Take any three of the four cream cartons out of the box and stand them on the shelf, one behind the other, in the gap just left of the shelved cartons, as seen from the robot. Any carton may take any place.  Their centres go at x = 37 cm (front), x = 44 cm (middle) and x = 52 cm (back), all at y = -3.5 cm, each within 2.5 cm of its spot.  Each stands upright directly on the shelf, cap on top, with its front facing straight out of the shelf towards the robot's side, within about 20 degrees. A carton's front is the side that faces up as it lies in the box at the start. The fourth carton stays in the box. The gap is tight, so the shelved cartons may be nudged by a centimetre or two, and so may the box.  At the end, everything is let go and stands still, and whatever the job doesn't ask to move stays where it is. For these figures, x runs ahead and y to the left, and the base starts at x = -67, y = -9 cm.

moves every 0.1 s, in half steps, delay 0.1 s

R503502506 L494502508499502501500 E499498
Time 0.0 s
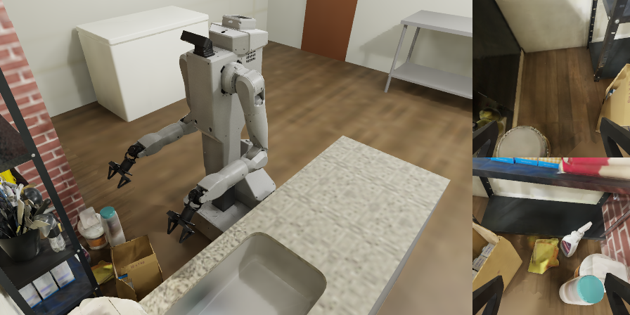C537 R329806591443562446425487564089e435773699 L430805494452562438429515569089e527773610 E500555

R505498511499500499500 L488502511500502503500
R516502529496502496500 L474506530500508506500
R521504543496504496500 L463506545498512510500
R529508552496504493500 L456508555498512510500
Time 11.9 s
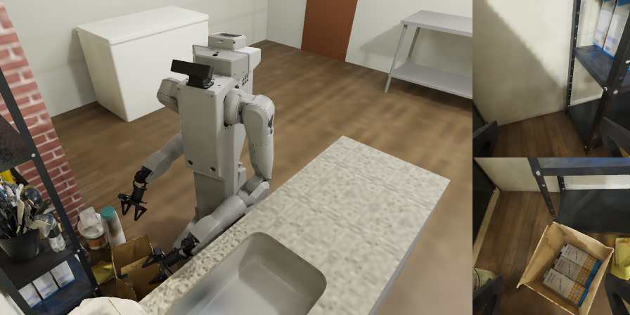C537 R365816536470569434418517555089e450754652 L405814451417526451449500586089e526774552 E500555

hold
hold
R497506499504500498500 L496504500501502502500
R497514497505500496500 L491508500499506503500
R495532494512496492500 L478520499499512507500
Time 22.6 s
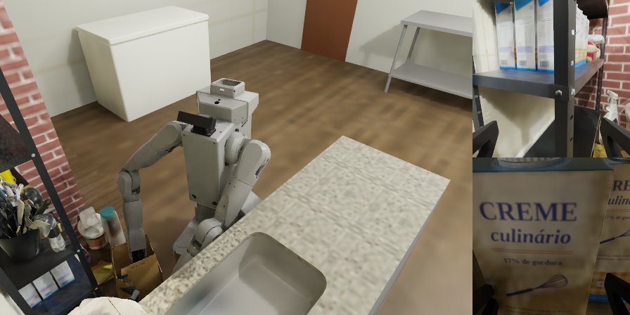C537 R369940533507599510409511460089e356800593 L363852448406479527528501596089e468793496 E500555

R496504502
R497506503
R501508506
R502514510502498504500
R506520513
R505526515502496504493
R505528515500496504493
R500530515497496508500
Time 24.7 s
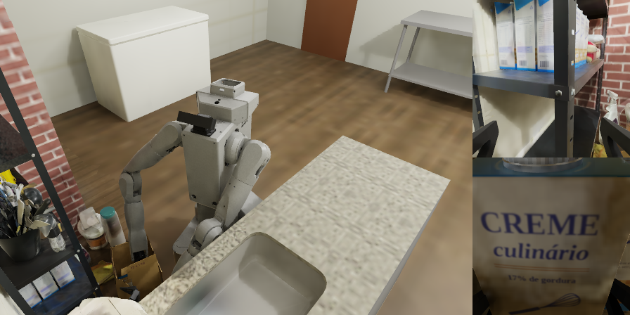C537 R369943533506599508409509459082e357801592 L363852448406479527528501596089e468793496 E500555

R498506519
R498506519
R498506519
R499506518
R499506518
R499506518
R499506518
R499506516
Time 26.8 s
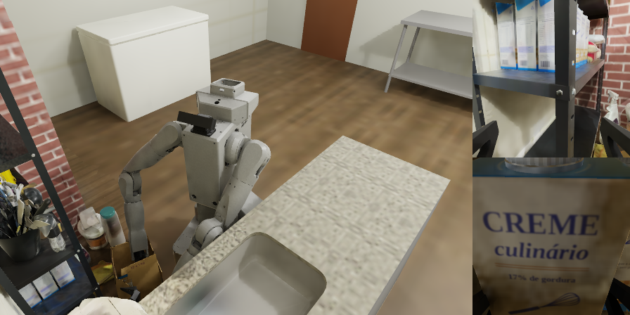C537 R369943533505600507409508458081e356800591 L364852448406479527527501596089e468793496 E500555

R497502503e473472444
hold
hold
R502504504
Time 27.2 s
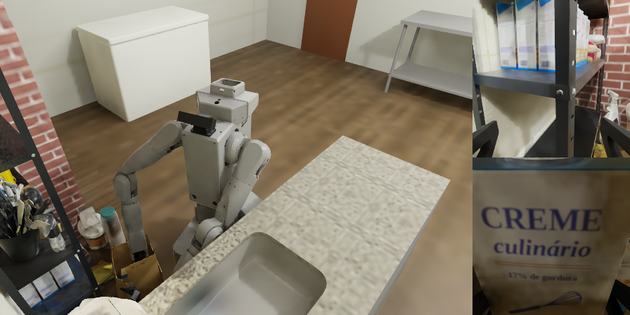C537 R369943534505600508410508458081e353797585 L364852448406479527527501596089e468793496 E500555

hold
hold
hold
hold
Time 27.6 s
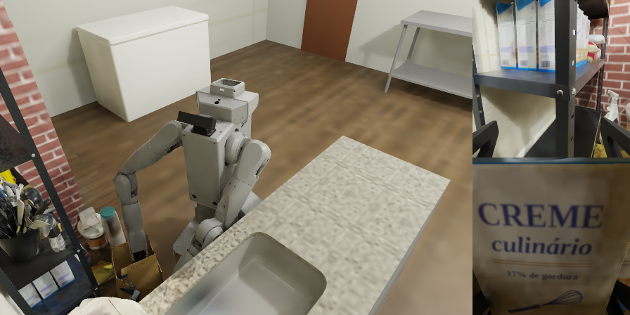C537 R369943534505600509409508459081e353797585 L364852448406479527527501596089e468793496 E500555

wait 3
R503502497
R503500497
R503500497
R503502497503500501500
R502502499
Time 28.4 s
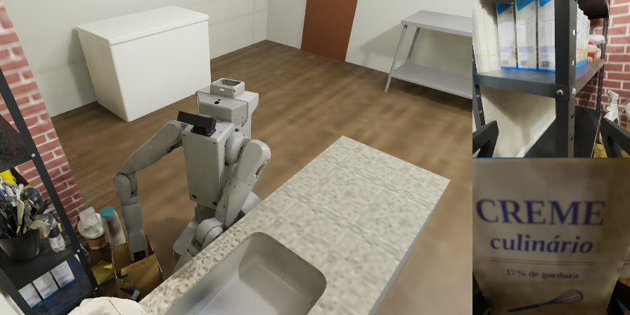C537 R369943535505599509409508458081e353797585 L364852448406479527527501596089e468793496 E500555

R502502499507500501500
R503504501508498503500e516520510
R502502499508498503500e518522516
R505504502
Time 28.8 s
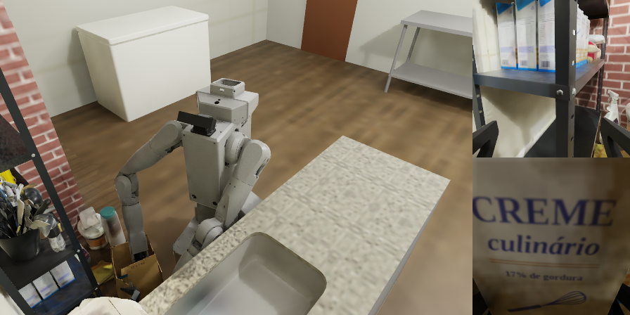C537 R368944536502599514410508458081e354798585 L364852448406479527527501596089e468793496 E500555

R504504498
R505502496
R505502496
R505502496
R506502495
R506502495
R506502495
R506502493
R506502495
R506502495
R506502493
R506502493
R506502493
R505502496
R504504498498498501500
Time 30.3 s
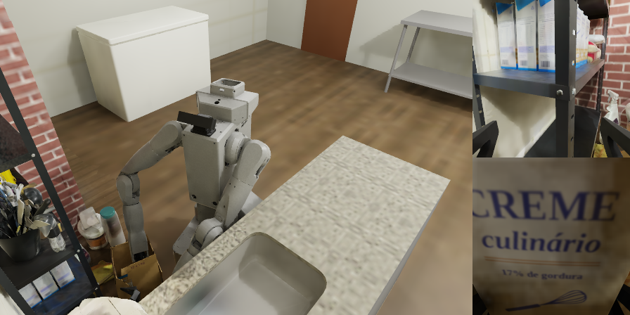C537 R368944536502599515410508458081e356800587 L364852448406479527527501596089e468793496 E500555

R505504498498498501468
R503504497498500501468
R499502492498500501481
R499502492498500501485
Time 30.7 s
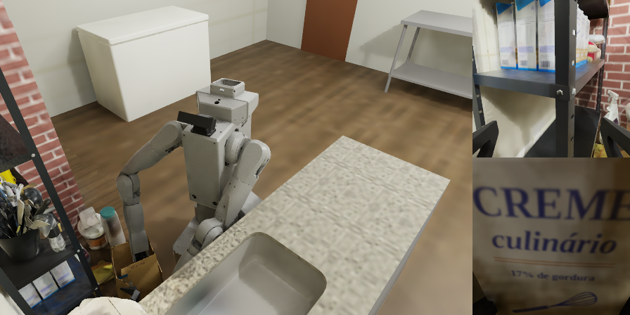C537 R369944537502599515410508458066e356800587 L364852448406479527527501596089e468793496 E500555

R499502492498500501485
R497502493498500501485
R497496493
R494492492
R489482490e493496514
R483472486e485490516
R470472483
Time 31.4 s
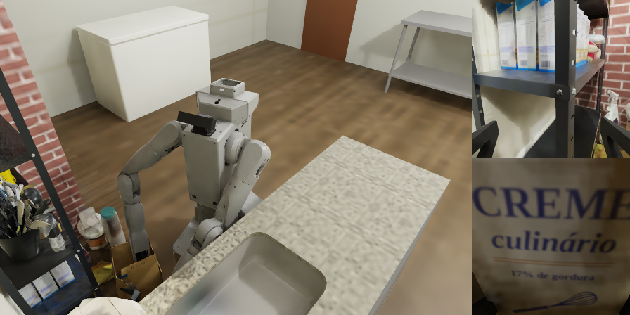C537 R369943538501599514411507456066e356800588 L364852448406479527527501596089e468793496 E500555

R457474473
R444480459500504504490
R437484449497504508490
R436486446496502511490
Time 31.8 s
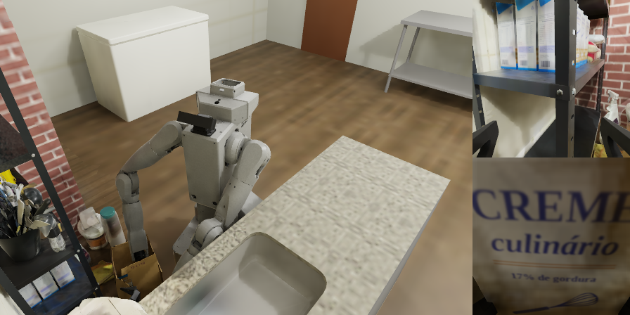C537 R368942537505598517410512457065e355799588 L364852448406479527527501596089e468793496 E500555

R437484443494500511490
R446482448493500510490
R454482451493500508490
R456484452494502505490
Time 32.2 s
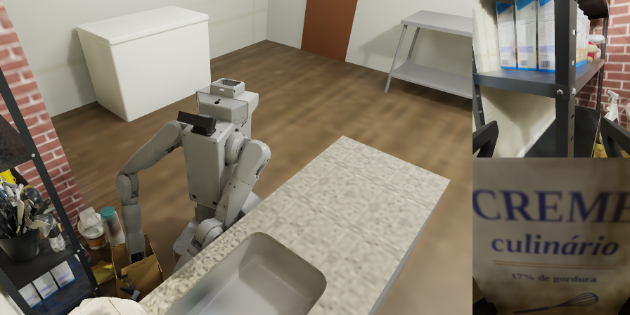C537 R364942535501599517411509456065e355799586 L364852448406479527527501596089e468793496 E500555

R455484450494502505490
R455482448493500508490
R454482446493500508490e498500490
R456482447493500508490e499500492
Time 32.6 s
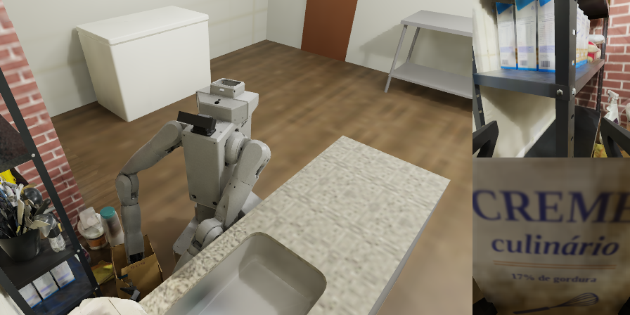C537 R362942534501598517411509456065e355799585 L364852448406479527527501596089e468793496 E500555

R464484455493502508490
R476484461493502503490
R479484459495502502490
R479484459495502502490
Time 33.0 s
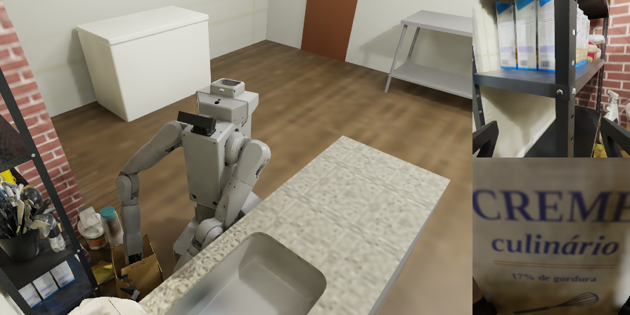C537 R359942533498599517411506455065e356800586 L364852448406479527527501596089e468793496 E500555

R479484459495502502490
R481486463493502503490
R486488469494502501490
R492494482
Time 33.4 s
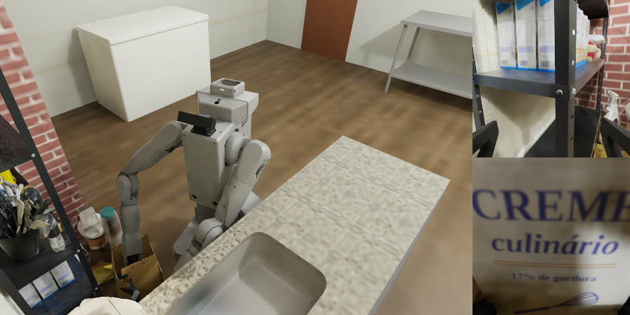C537 R355941530497599515410504457065e355799585 L363852448406479527527501596089e468793496 E500555

R502500490
R509502496
R508502499
R506502499
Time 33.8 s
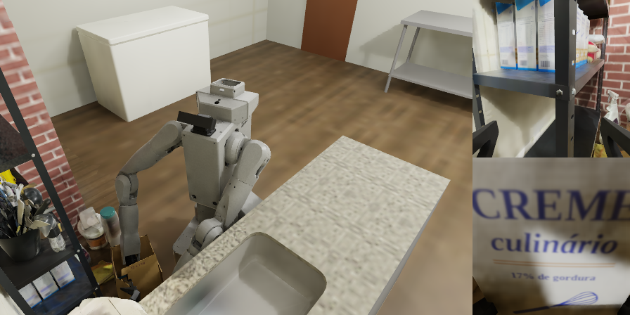C537 R355940529497599515410504457065e355799584 L363852448406479527527501596089e468793496 E500555

R504502498
hold
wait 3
R500502500500502500490
R501502502500506500490
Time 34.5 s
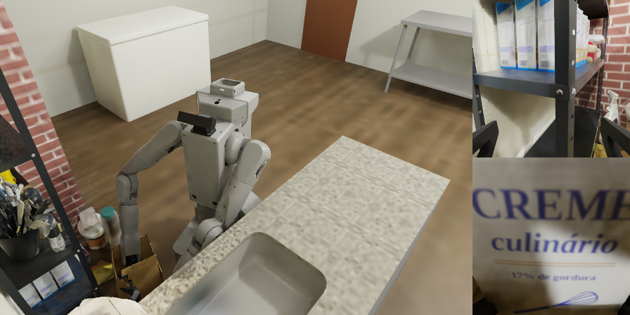C537 R355940529497599515410504457065e355799585 L363852448406479527527501596089e468793496 E500555

R501502502501514502490
R502502504501520502490
R503504507501528502490
R506504508500532500490
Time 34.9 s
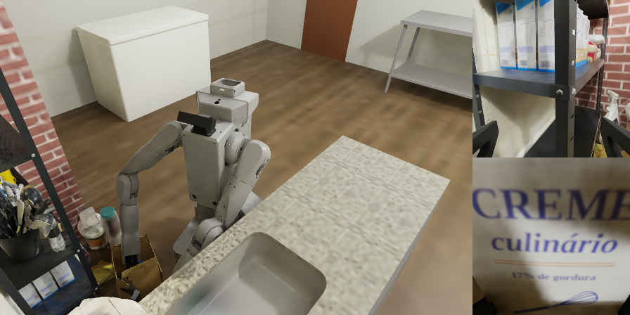C537 R356940529499599515406504467065e356800586 L363852448406479527527501596089e468793496 E500555

R506504508500536500490
R507502506500536500490
R506502504500536500490e501504508
R508502503500536500490e501502506
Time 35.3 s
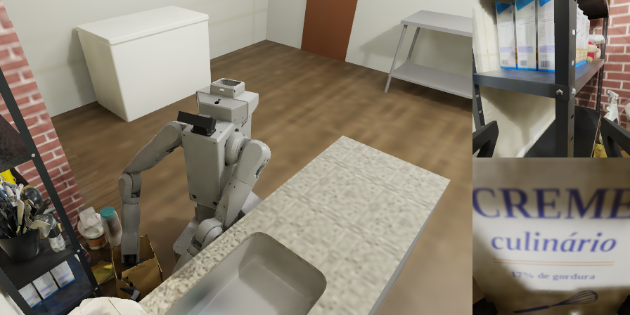C537 R357940530502599515400503493065e358802590 L363852448406479527527501596089e468793496 E500555

R506496499499536498490
R498494496498536501490
R498478501496536502490
R505460502496538500490
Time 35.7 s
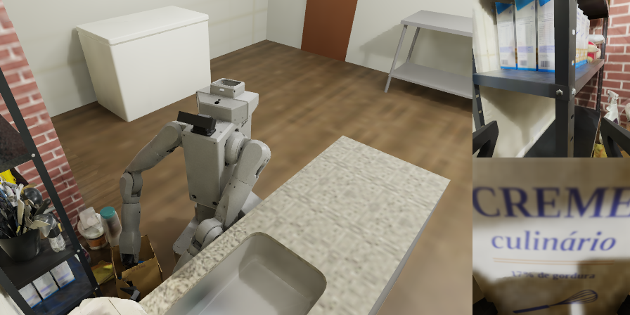C537 R358938529505599513402503519065e359803593 L363852448406479527527501596089e468793496 E500555

R508438507494536501490e463466554
R505426511495532502490e452454555
R494412507498520501490
R487410500499510503490
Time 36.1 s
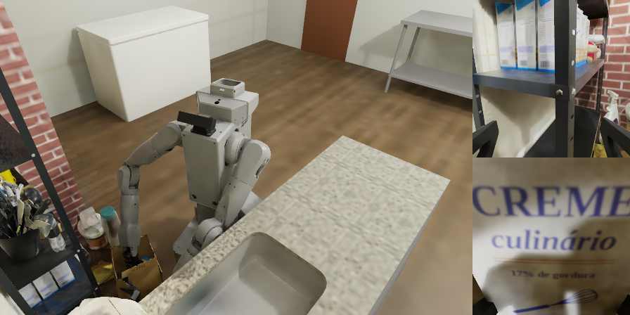C537 R361924529509599508410504544065e352796603 L363852448406479527527501596089e468793496 E500555

R488404497
R498400501498502501490e448434526
R505398506e445426523
R496390500500502500490
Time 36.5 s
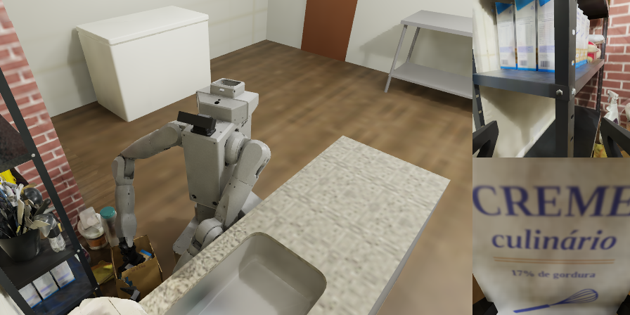C537 R361908529508599508411503546065e345787609 L363852448406479527527501596089e468793496 E500555

R485390491
R488392488496504502490
R496402495496504502490e463430515
R503406503498506501490e464430512
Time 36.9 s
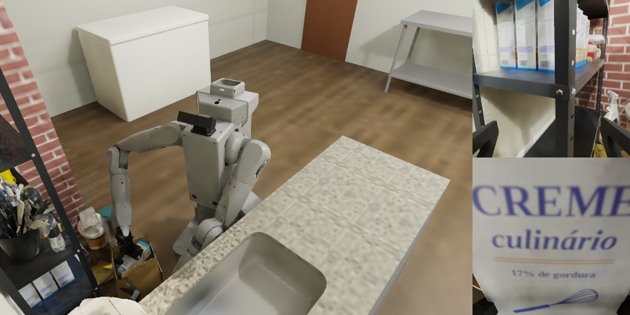C537 R360886528507600507412503548065e337774614 L363852448406479527527501596089e468793496 E500555

R497398497494512507490
R490390487487516515490
R488402488478518519490
R493418499474516521490
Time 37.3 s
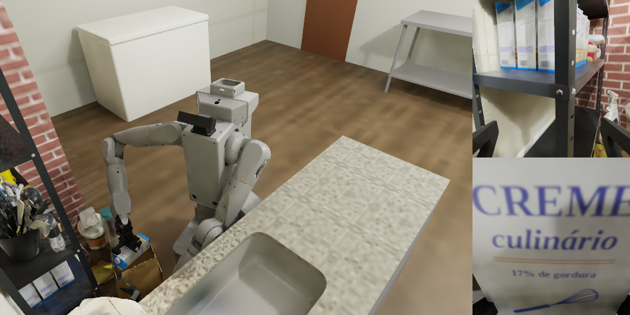C537 R361869528502600501417501556065e333763618 L363852448406479527527501596089e468793496 E500555

R494438507473508523490
R492446506474502525490
R483452486471500524490
R478452471471500522490
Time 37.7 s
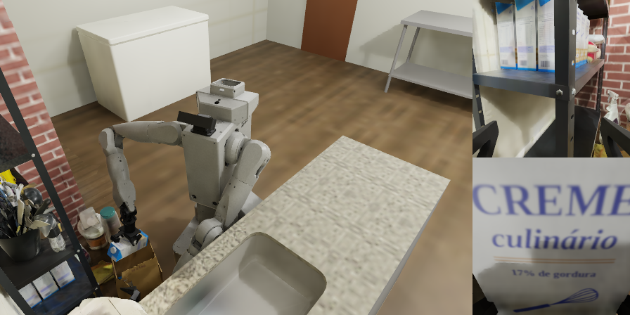C537 R360857527486598483420499560065e331753625 L363852448406479527527501596089e468793496 E500555

R468456453469500523490
R462458445467498524490
R458460438465498525490
R458460436465498525490
